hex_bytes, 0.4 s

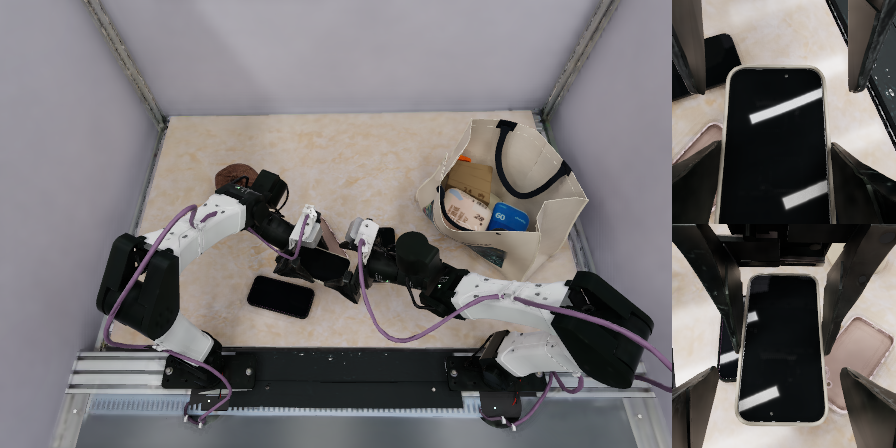R -28 793 353, -92 19 33, 34 2 94, 86. L -69 823 370, 82 47 -32, -36 -2 -93, 75. Camera 955, -3 87 49, 100 4 0

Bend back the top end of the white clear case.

7888048297E783F7D10008008028008018008014EF
